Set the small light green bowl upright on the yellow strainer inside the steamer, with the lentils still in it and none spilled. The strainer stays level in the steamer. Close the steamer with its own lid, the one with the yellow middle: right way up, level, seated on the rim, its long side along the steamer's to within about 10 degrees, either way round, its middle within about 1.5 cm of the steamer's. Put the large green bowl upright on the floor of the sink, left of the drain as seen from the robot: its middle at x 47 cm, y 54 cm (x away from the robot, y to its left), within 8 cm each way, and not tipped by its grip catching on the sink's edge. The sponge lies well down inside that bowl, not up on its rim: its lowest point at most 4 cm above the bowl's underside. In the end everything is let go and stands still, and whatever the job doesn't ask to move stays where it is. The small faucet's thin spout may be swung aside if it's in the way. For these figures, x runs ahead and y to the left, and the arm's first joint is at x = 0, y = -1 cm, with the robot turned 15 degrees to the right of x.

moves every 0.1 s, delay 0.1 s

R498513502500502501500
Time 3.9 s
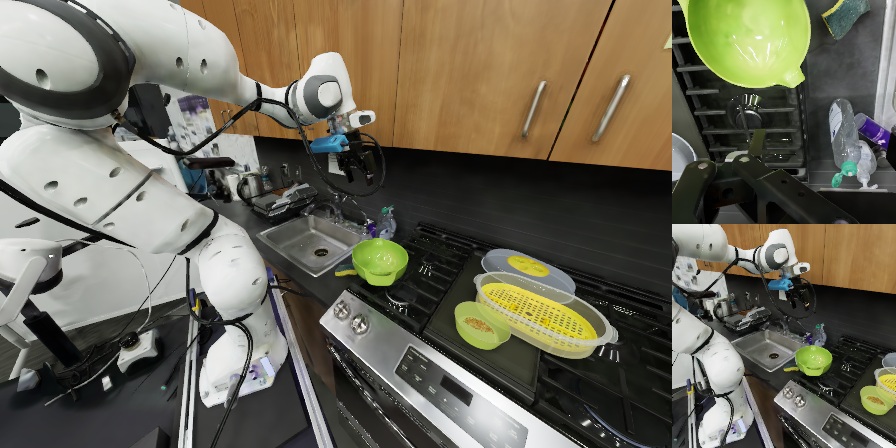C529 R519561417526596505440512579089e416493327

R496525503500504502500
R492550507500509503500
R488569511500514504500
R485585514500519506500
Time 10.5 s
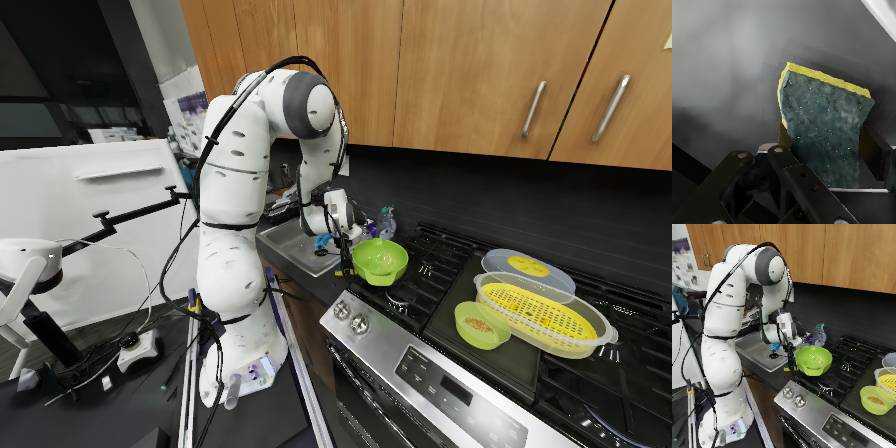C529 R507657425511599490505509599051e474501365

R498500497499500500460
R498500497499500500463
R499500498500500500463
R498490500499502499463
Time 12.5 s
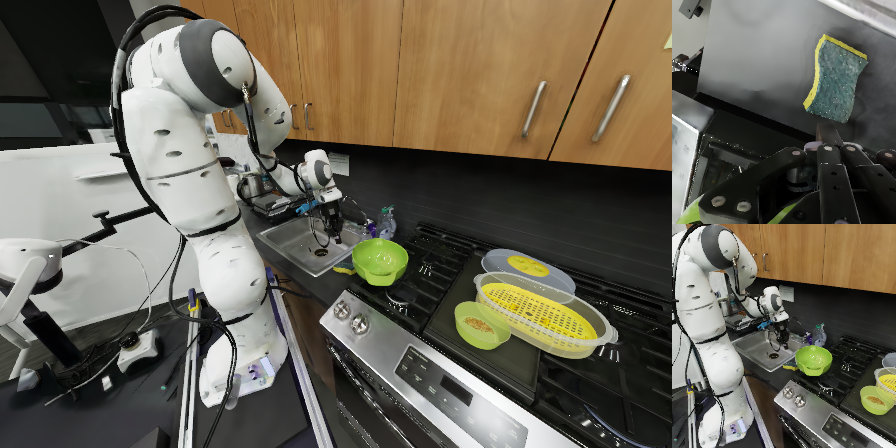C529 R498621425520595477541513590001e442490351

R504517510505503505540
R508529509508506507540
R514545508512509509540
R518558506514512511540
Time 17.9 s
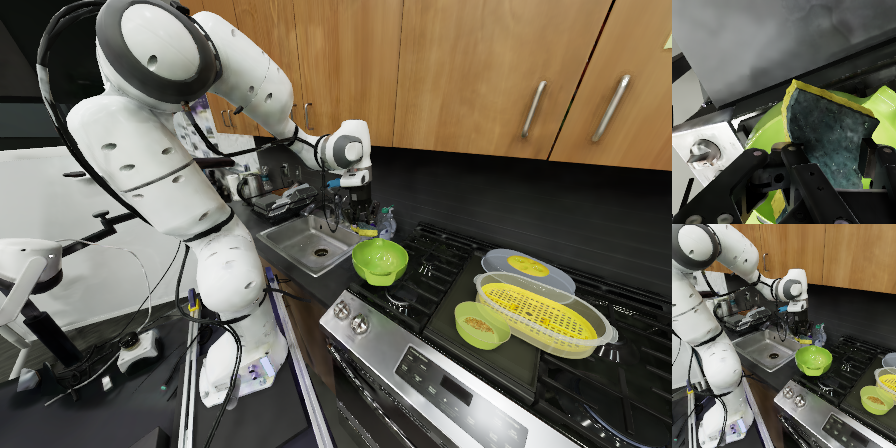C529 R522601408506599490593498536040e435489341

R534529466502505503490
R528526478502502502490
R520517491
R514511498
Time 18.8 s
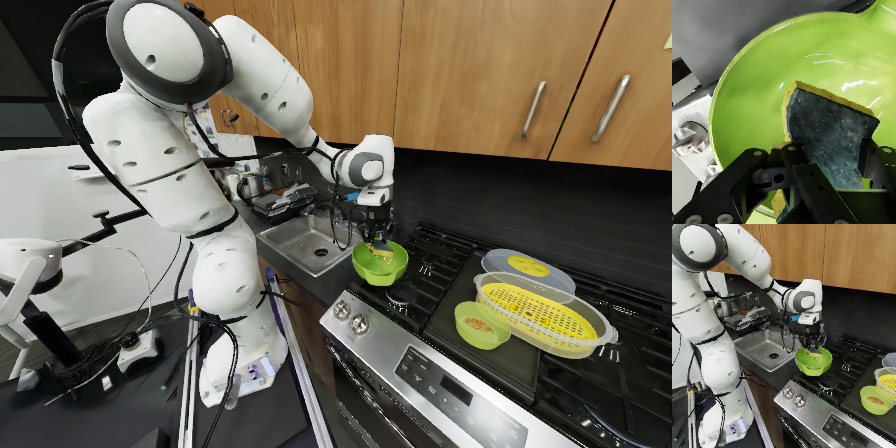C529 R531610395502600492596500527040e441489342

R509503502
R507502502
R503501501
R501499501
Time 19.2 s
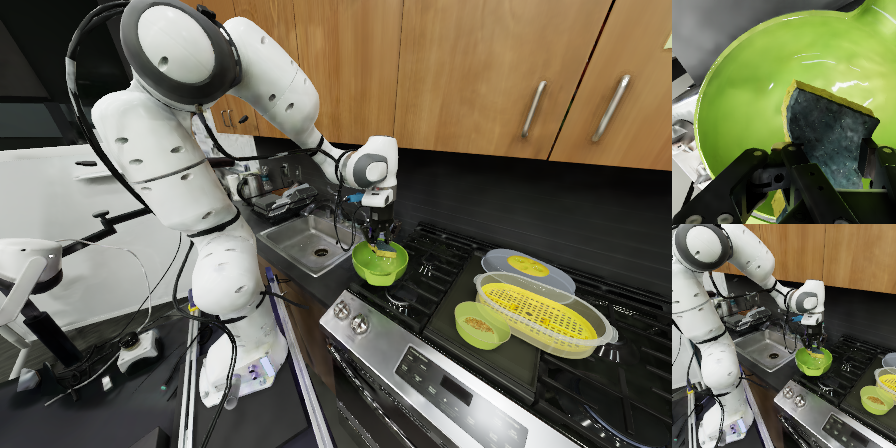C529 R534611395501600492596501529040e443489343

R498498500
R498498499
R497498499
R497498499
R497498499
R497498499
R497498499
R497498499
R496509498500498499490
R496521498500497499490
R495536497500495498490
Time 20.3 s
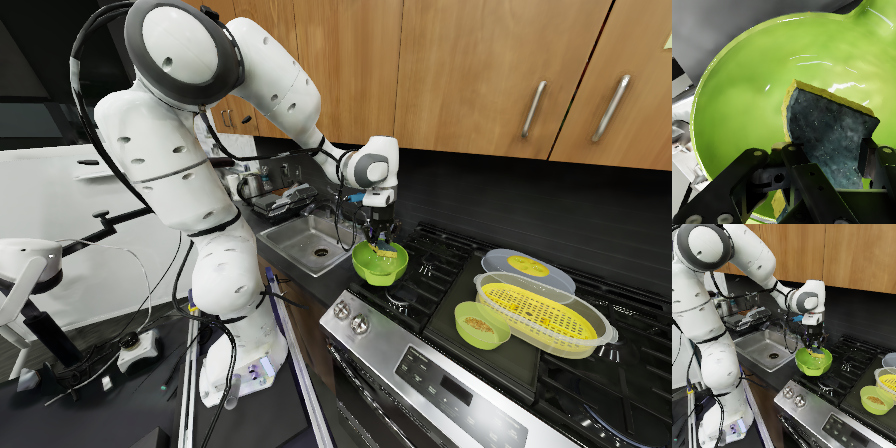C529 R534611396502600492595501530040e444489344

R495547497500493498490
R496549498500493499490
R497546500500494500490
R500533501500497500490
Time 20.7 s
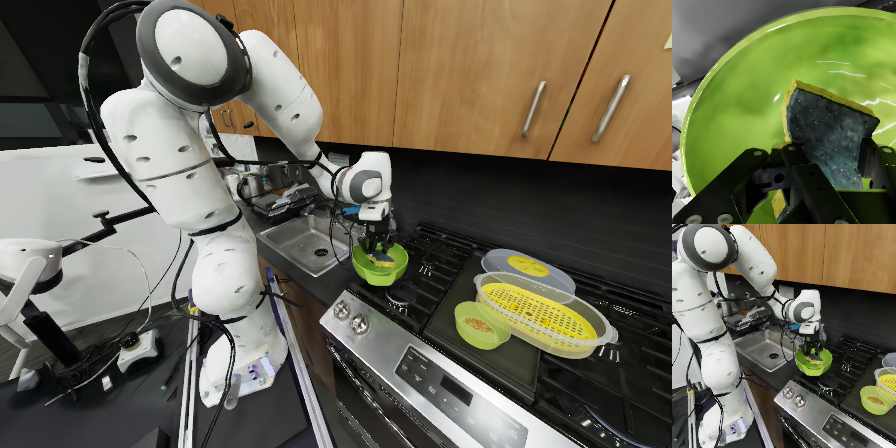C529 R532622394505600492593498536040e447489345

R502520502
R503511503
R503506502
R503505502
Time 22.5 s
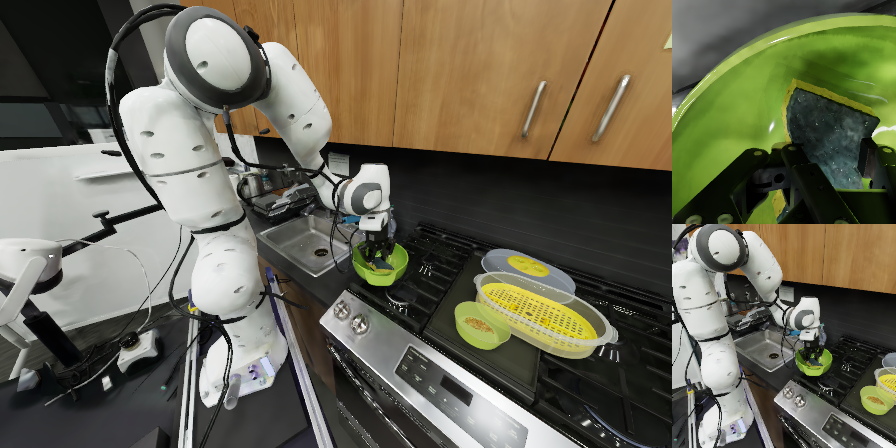C529 R532628395506600492593498538040e452490347

R499499499500500501526
R499499499500500501526
R500499500500499501520
R499486501500499500507
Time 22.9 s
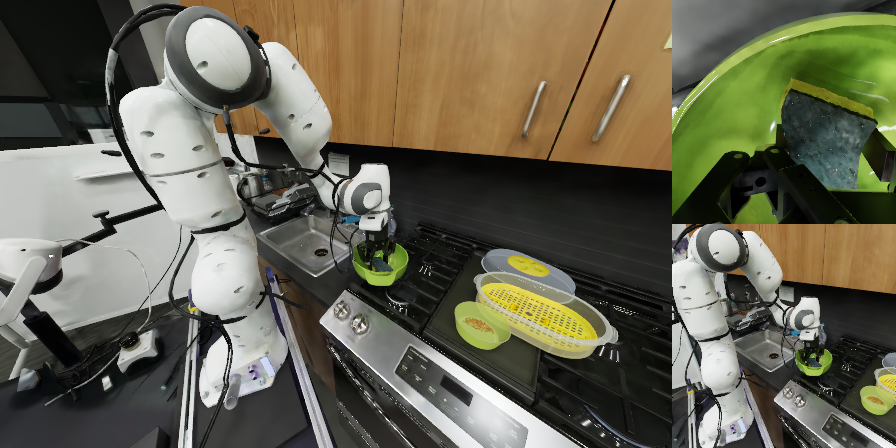C529 R532628394505600492593498538063e452490347

R499474502
R499459504
R497447505501500500500
R482451504502505499500
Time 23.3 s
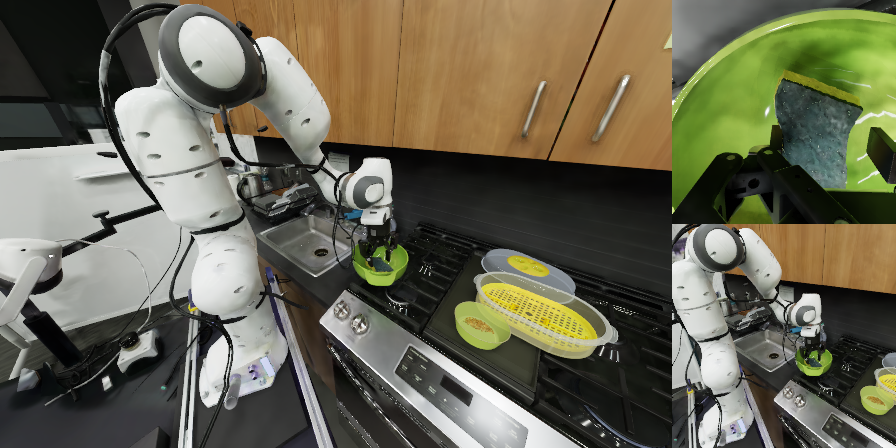C529 R533623395505599490593499537066e449489346

R467459502502509498500
R445465501502522495500
R428468500503534493500
R429474498503532492500
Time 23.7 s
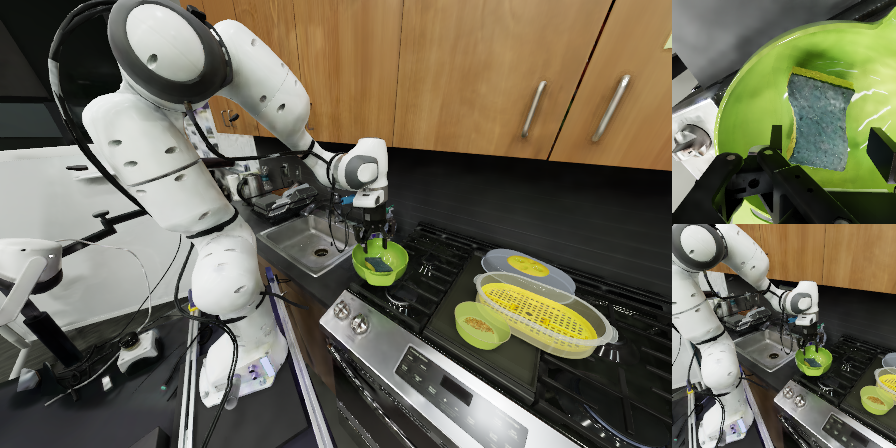C529 R527611396505599489597498523066e437489342

R437479495503525492500
R459487493503515494500
R476494493503508496500
R488499496503504499500
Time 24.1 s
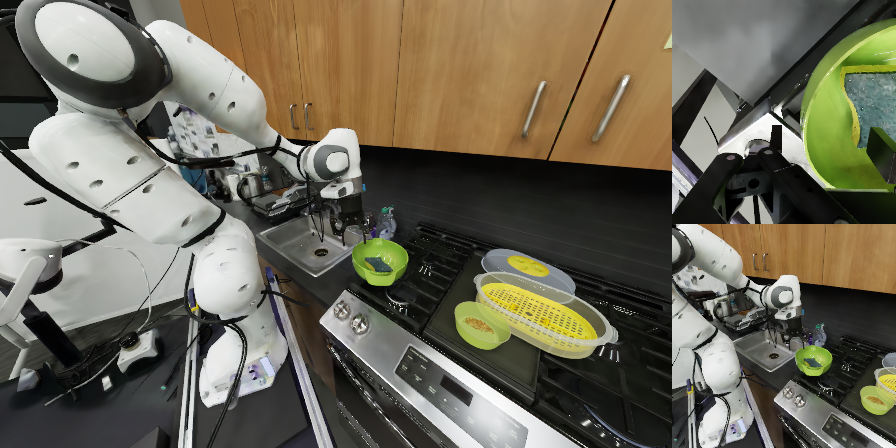C529 R511604396509599488600491499066e419492336

R492501499503502500500
R493502501503502501500
R493501502503502501500
R494500501
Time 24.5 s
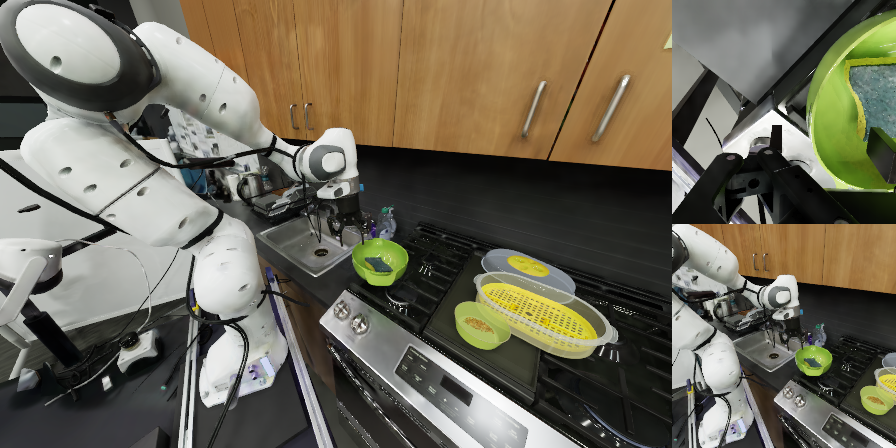C529 R510604395509599488599490497066e416492335

R496499501
R497499500
R498498500
hold
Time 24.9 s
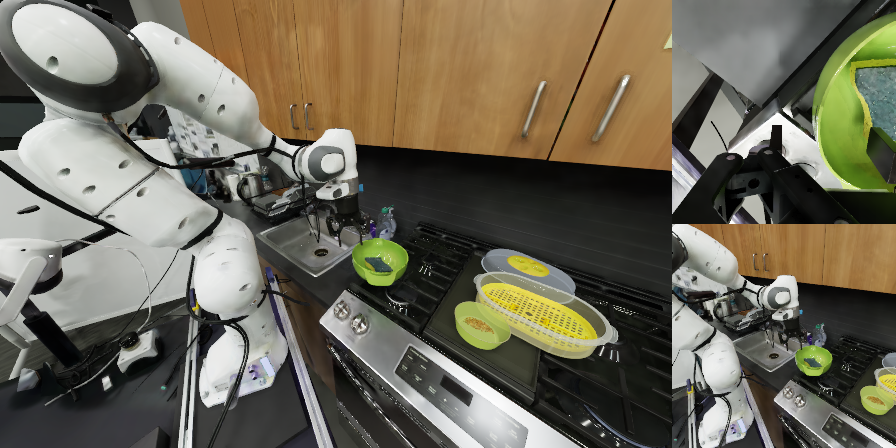C529 R509605395508599489600491496066e416493334

hold
hold
hold
R501501501
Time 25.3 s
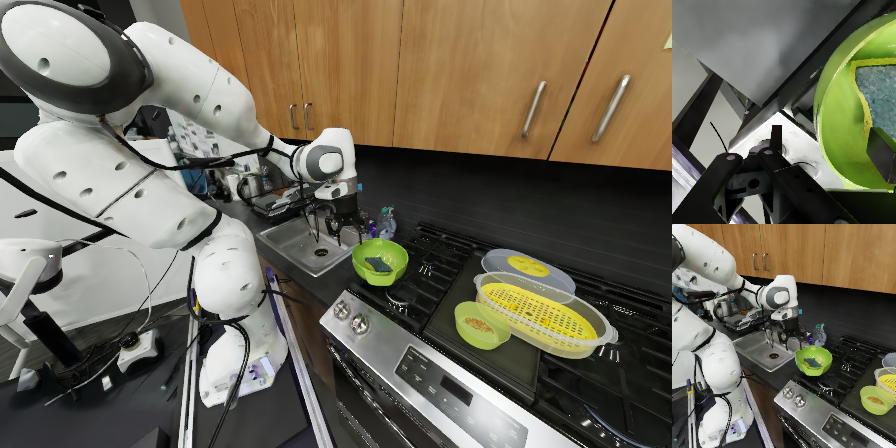C529 R508604395509599490599491496066e415493333

R501501501
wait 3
R502511500500500500478
R503520499500500500478
R504532498500499500479
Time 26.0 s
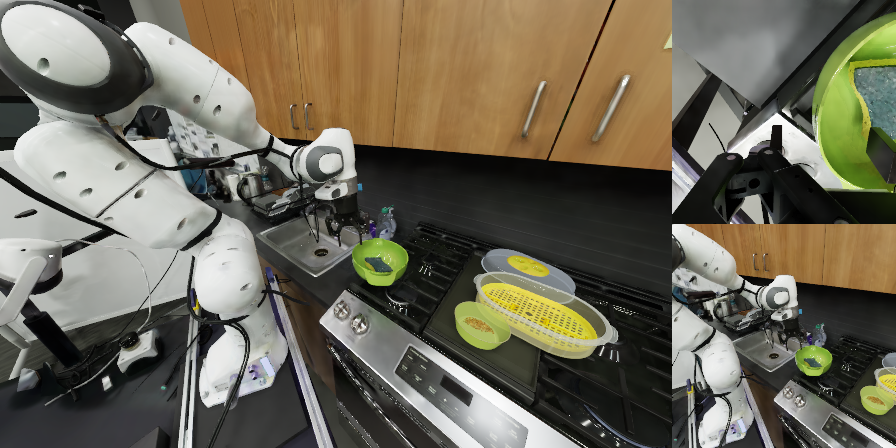C529 R509605395510599491599490496057e415493333

R505541497499499501495
R505541497
R506538497
R507525498
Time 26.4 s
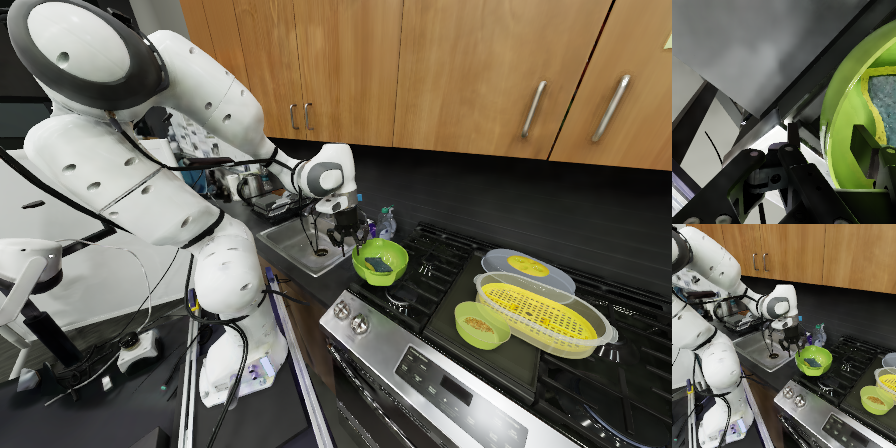C529 R509615394510599492599490496044e419492335

R508514498497500500500
R508506498497500500500
R508502498497499499500
R507501498497499499500
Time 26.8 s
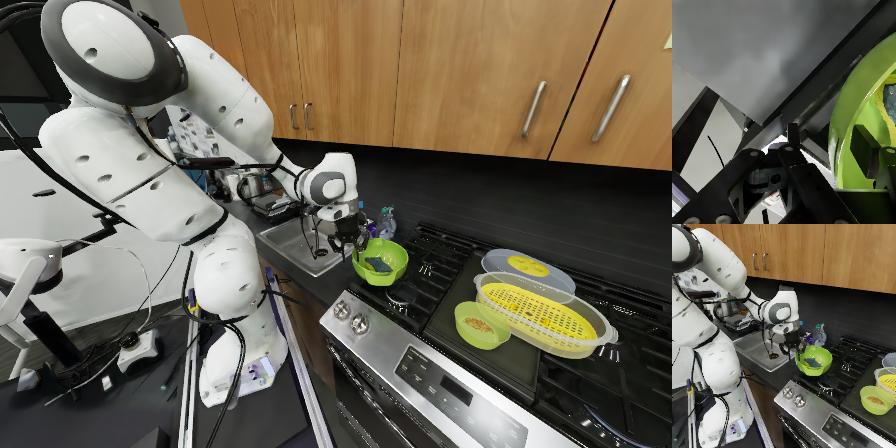C529 R509619394508599493600491495044e424490338

R507500498497499499500
R506501499
R505501500
R503501501
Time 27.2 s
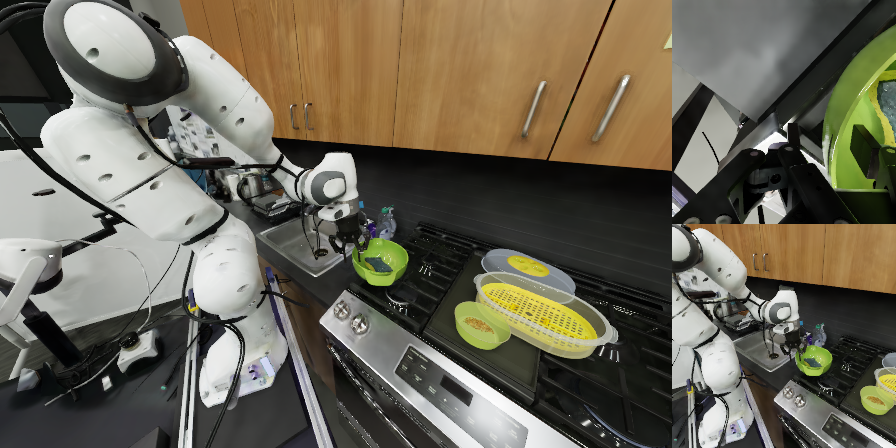C529 R510619393510599491599490496044e424490339

hold
hold
hold
hold
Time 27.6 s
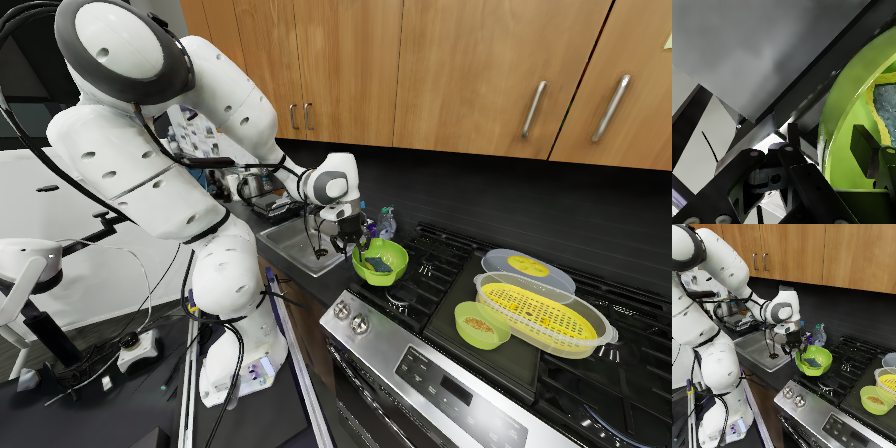C529 R511620394509599490599490496044e425490340

R499499499
R499499499
R499499499
R499499499
R499499499
hold
R499499499500500500460
R499498499500500500460
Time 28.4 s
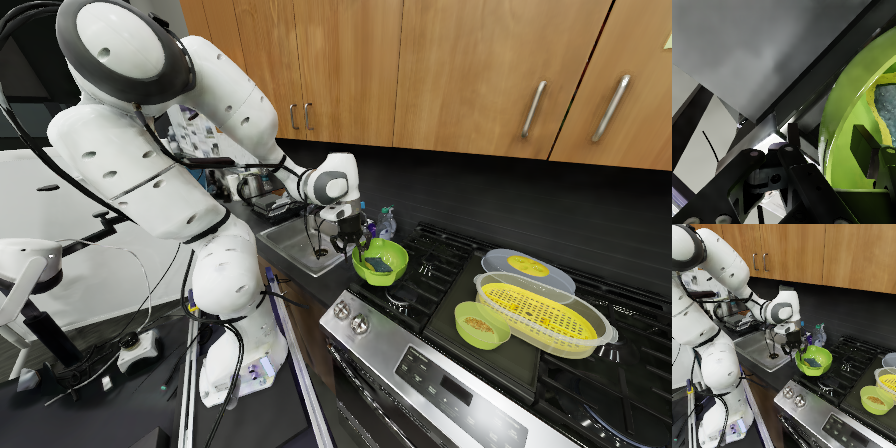C529 R511620394509599490600491496044e425490340

R499498499500500500460
R500498500500500499473
R500497500500500499489
R500497500
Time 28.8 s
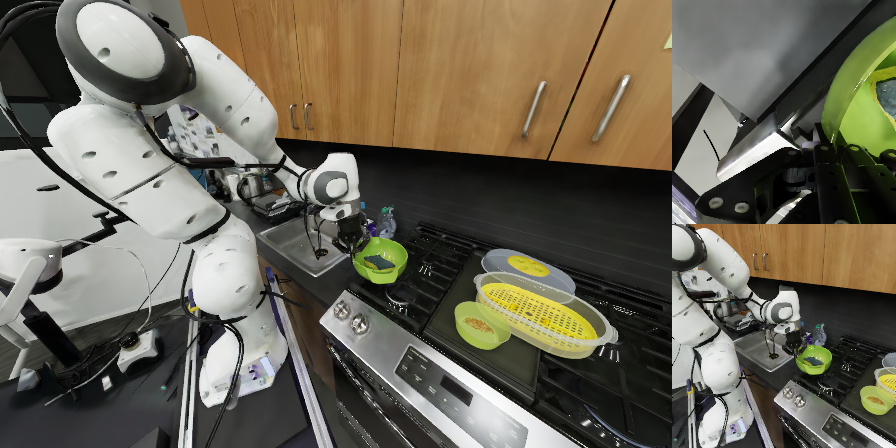C529 R510620393509599490600491496004e425490340

R500497500
R500496500
R500485500
R500474499500499500496
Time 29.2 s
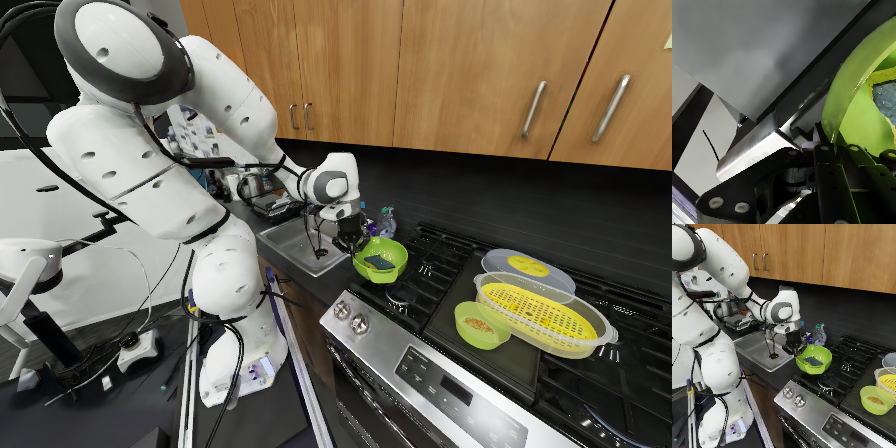C529 R511619393509599490599491496004e425490339

R492475514500494499496
R483479529500490499496
R469492548499481500496
R458503562498474501496
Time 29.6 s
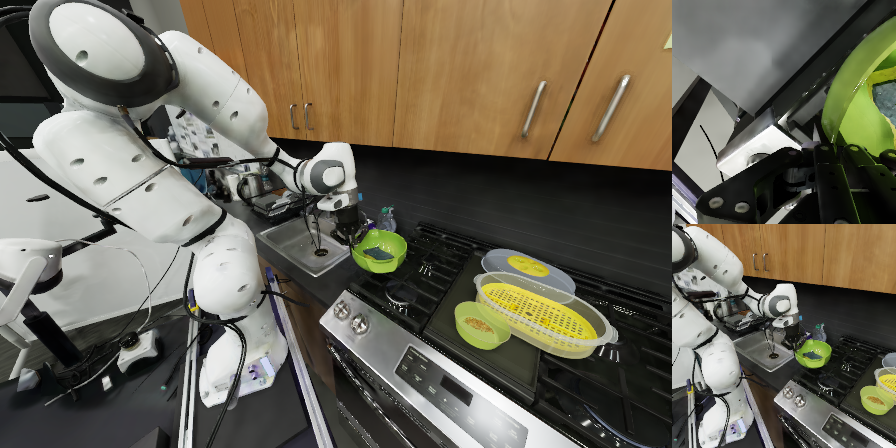C529 R509612397512599489599488501004e420491338

R451517568497468503496
R449528570496464505496
R451539569496462508496
R454546569496461509496
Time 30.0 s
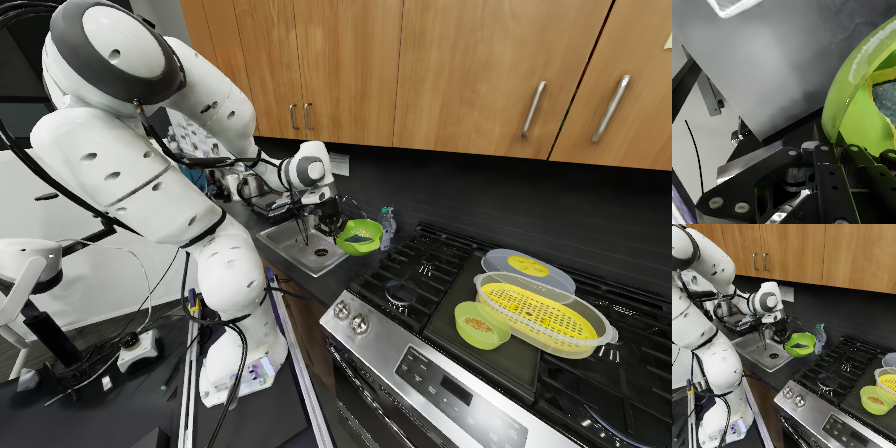C529 R494614415518598488594487531004e421491339

R454550569497461511496
R452552570497461512496
R450553570497461513496
R448553570497462513496
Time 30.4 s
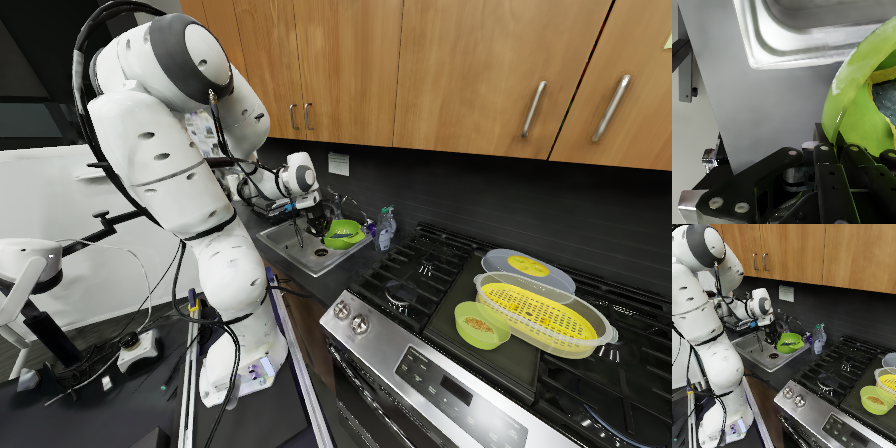C529 R481625432519598490575492566004e435490350

R446553570498463513496
R444553570499464513496
R442553570499466513496
R442553569499467512496
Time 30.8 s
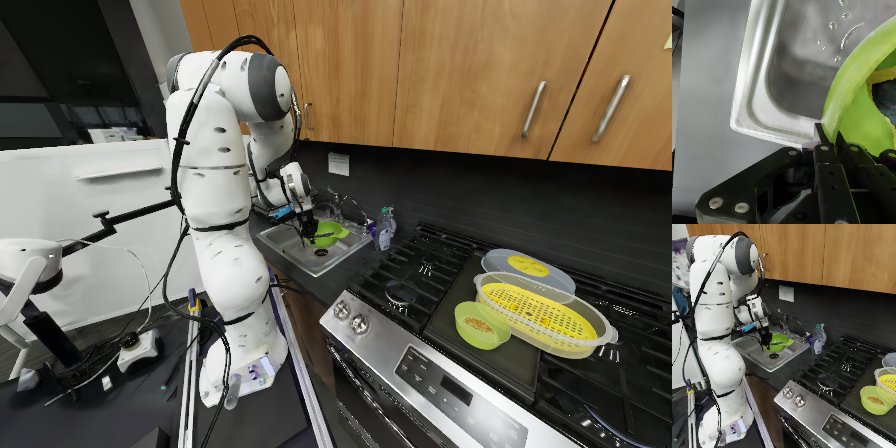C529 R469635448517598493548498587004e452494363

R444553568500468510496
R445554567500469509496
R446554567501471507496
R446554567503472505496
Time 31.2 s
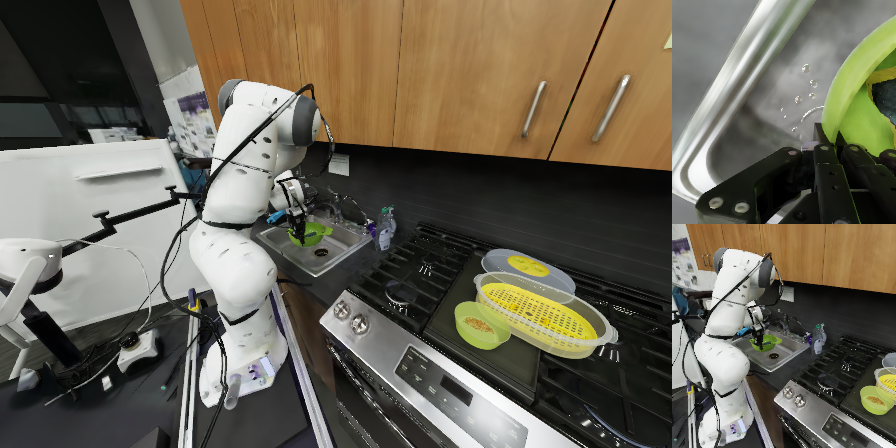C529 R451648469513599499514499599004e464507382

R450550562504476504496
R454547557504480503496
R467553542503485502496
R478561528502489502496
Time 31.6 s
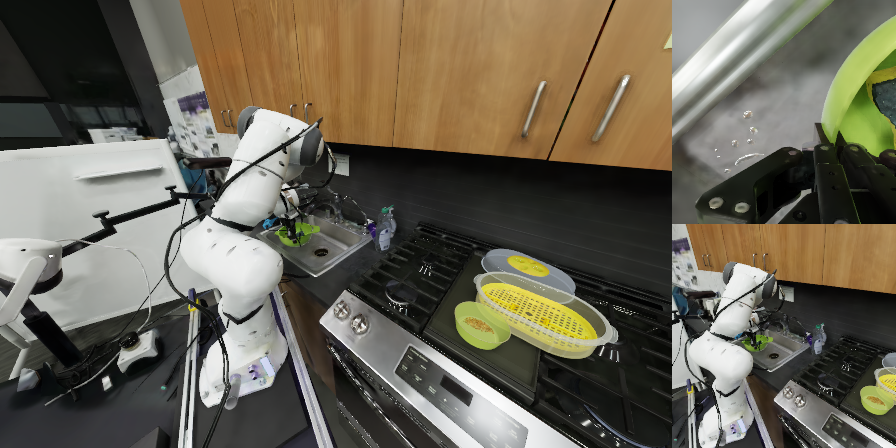C529 R438659486512599506492495600004e463520397

R487561514501493502496
R492558505500496503496
R493543502500498503496
R493529501500499503496
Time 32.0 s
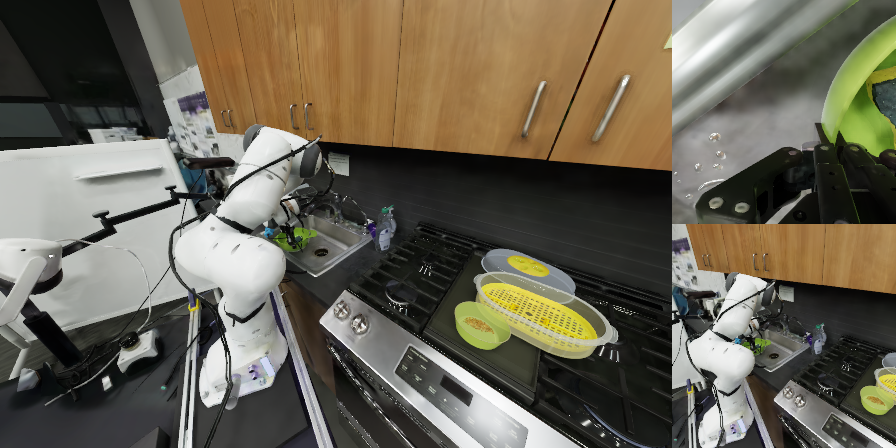C529 R435672491512599509484494599004e461529404

R492518501500500503496
R492513500
R491513498
R491514496
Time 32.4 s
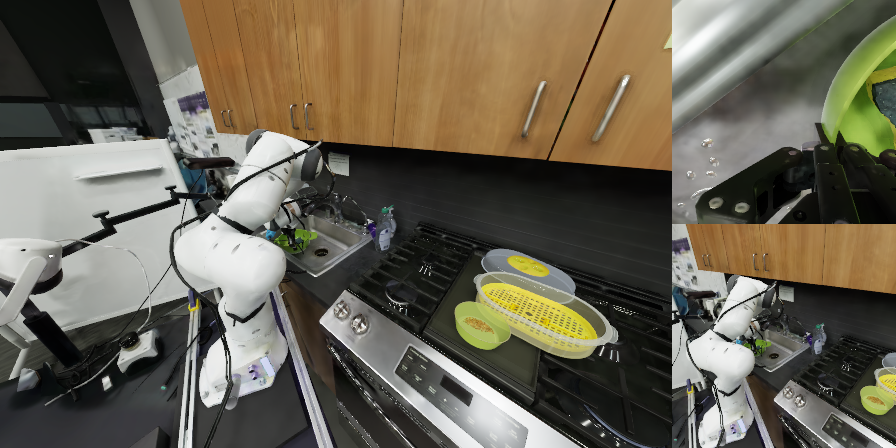C529 R436674492512599509484493598004e462532406

R492514496
R495511497
R498507499
R500502501
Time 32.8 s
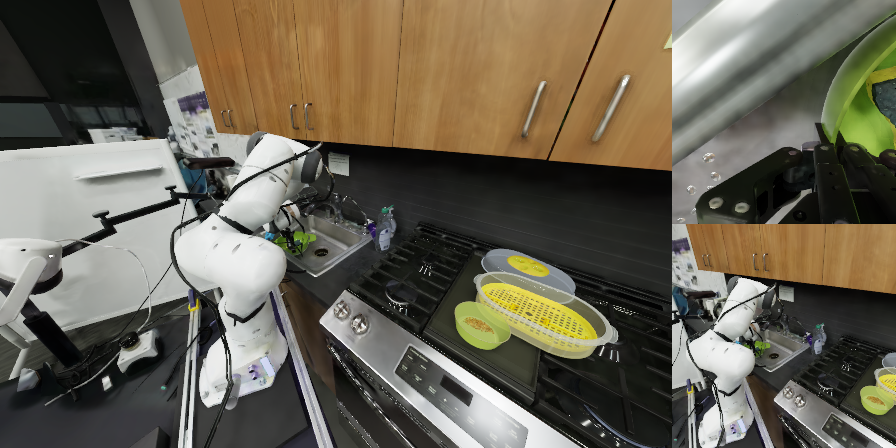C529 R434677491510599508484493598004e461534407

R501499502
R500497501
R500498500
R500498499
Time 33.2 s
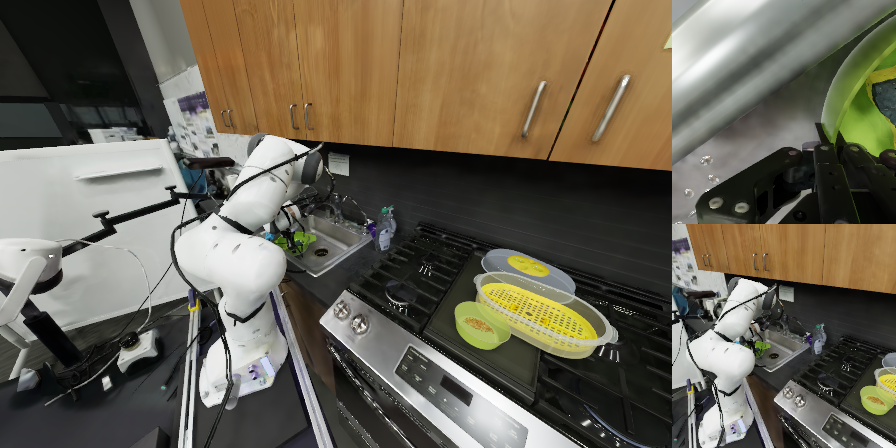C529 R434678492510599509484493599004e461535407

R500498498
R500498498
R500498498
R500498498
R500498498
R500498498500500500540
R500498498500500500540
R500498498500500500540
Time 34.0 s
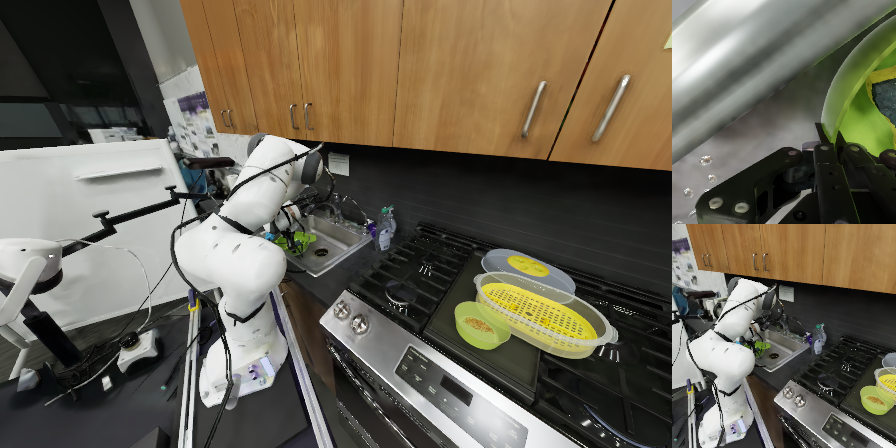C529 R434678492510599509484493598010e461534407

R500498498499500500527
R498488496499500500514
R496477495
R495458492
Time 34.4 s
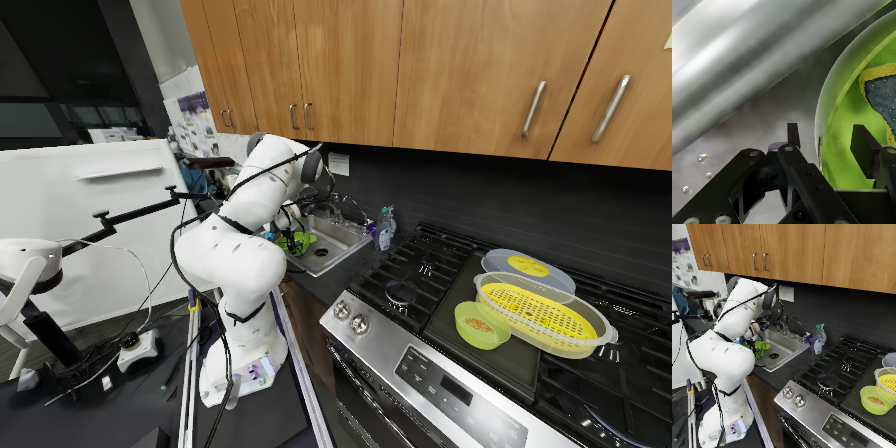C529 R433676493510599509484492598044e461533406

R496443489
R511443472496500499500
R526450455494501498500
R544462436492504498500
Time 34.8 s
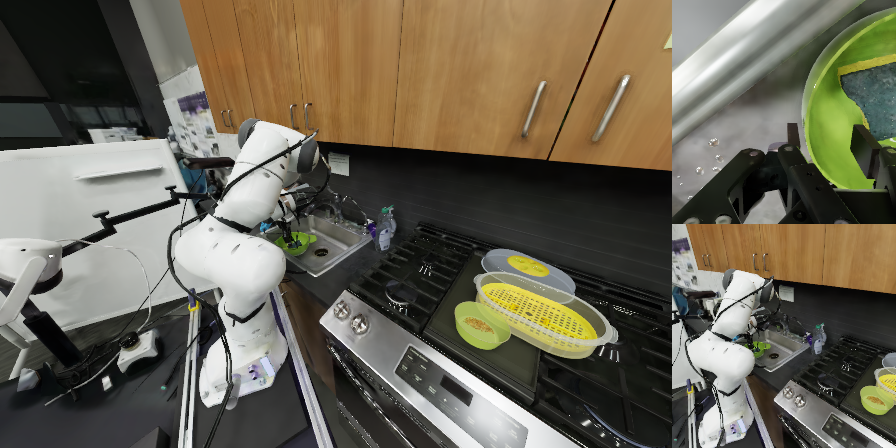C529 R431662491510599509486492599044e460523400

R554471423490506498500
R560473419490510498500
R561471419490512498500
R561468423491516497500
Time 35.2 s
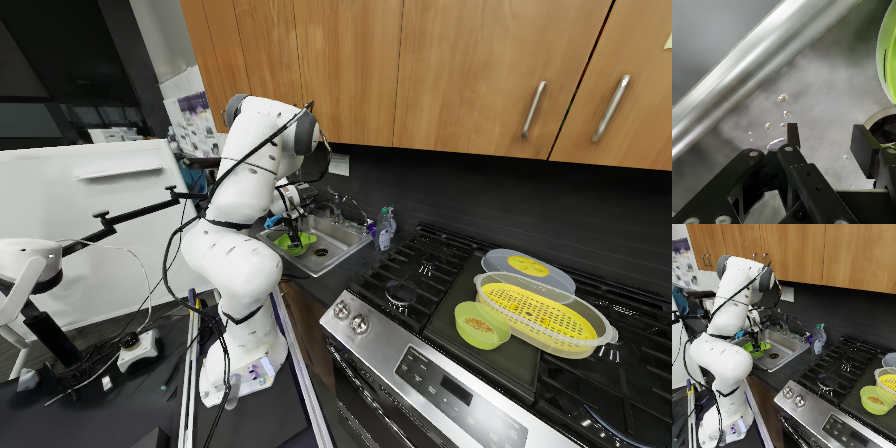C529 R447653472513599499496501600044e462510387

R562466427491519497500
R563466431493523496500
R564466434494526496500
R566468436496529496500
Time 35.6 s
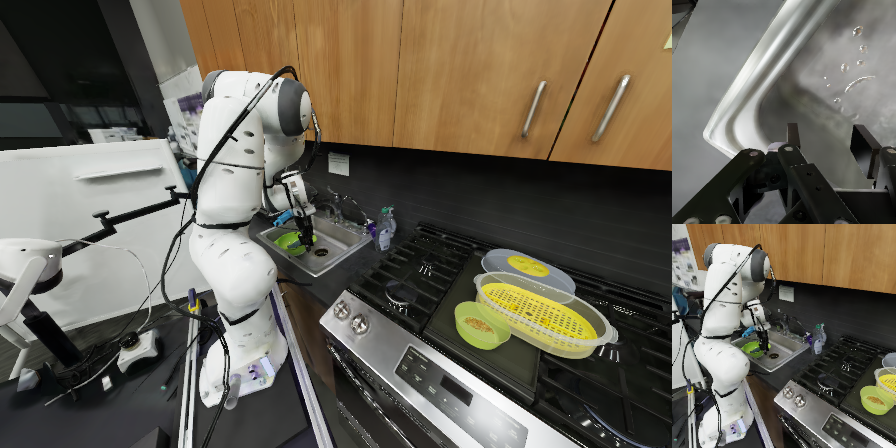C529 R466645451514598487520510598044e459499373

R568469438497531496500
R570470439498533496500
R570471441499535496500
R568473442501537496500
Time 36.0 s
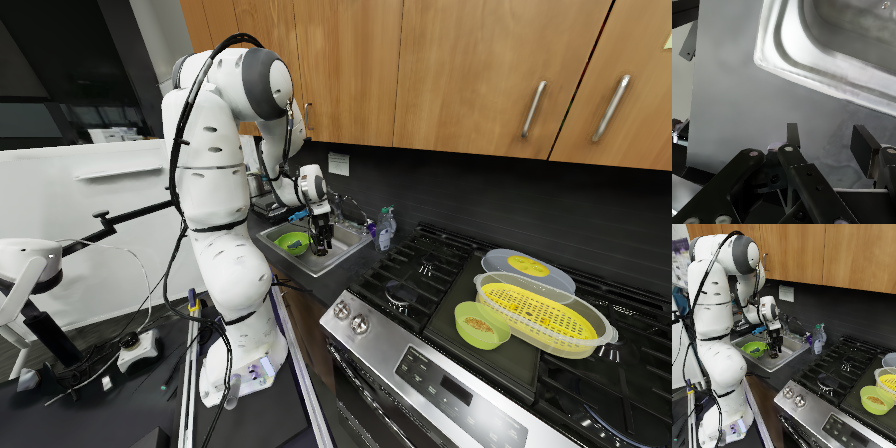C529 R488636432512597479552512585044e454493361

R567475443502538496500
R566476442503538496500
R566477442504538497500
R565478441505537497500
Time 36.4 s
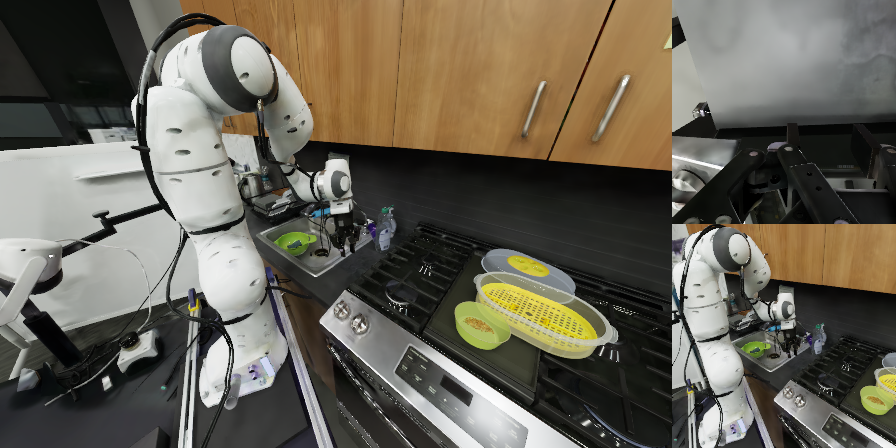C529 R509629414507597477581507558044e451491353

R565478441505537498500
R564480440506536498500
R564480441507535499500
R565481442507534500500
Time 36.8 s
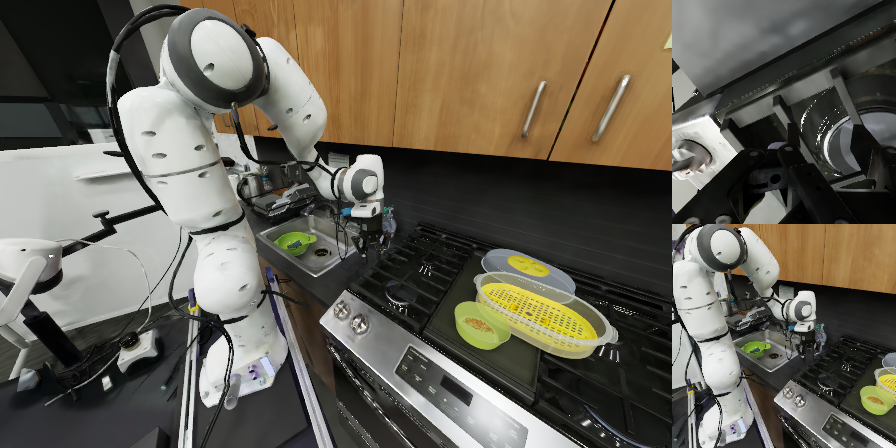C529 R530623395502598481597502523044e451490347

R567481442508534501500
R567483441508533502500
R568486441509532503500
R569491440509531504500
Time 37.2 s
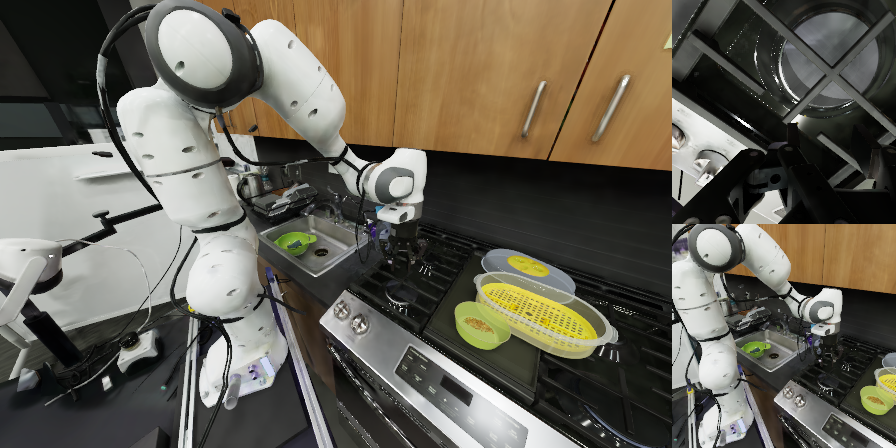C529 R548616375498600490599500487044e454490343

R571495440510530505500
R572498438510528505500
R573499437511526506500
R573501435512524506500
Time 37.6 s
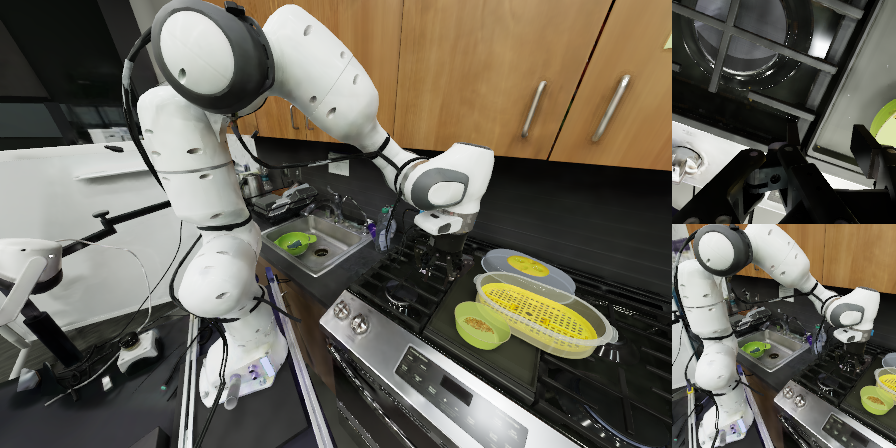C529 R566611355495600502589505455044e463492340

R573503433513523506500
R571506435512521505500
R568509436512518505500
R557511450510513504500
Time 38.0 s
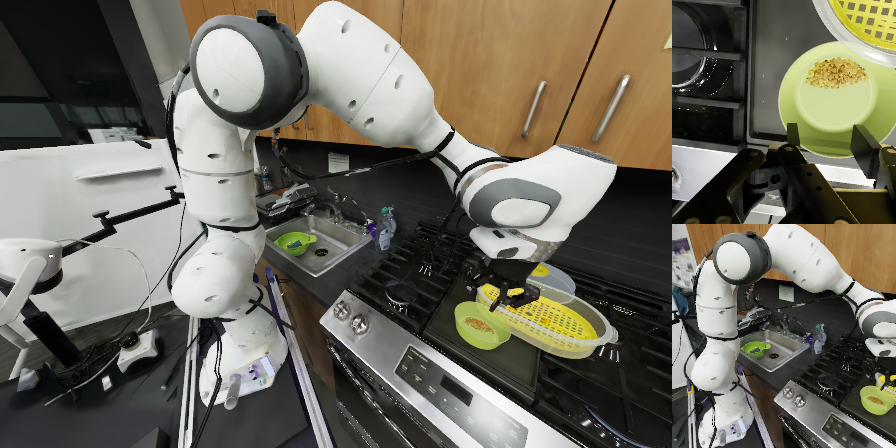C529 R585609335494598516573515434044e478497336

R547512462508509503500
R532511479505504502500
R520509491503501502500
R512507497
